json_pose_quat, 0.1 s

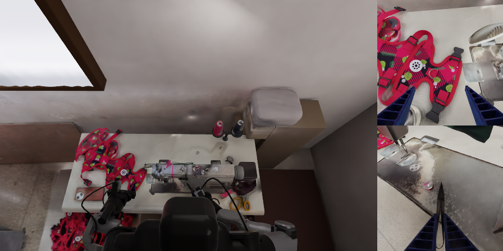R 261 -42 35, 61 54 -57, 61 -79 -10, 13. L 284 331 126, 76 -6 -64, -9 -100 0, 80. Camera 64 -34 1297, 45 2 -89, 1 -100 -1
{"right": {"position": [0.261, -0.042, 0.035], "rotation": [0.190, -0.847, -0.264, -0.420], "gripper": 0.013}, "left": {"position": [0.284, 0.331, 0.126], "rotation": [0.017, 0.906, -0.040, 0.421], "gripper": 0.080}}

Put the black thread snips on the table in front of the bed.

{"right": {"position": [0.244, -0.022, 0.045], "rotation": [0.212, -0.822, -0.333, -0.411], "gripper": 0.000}}
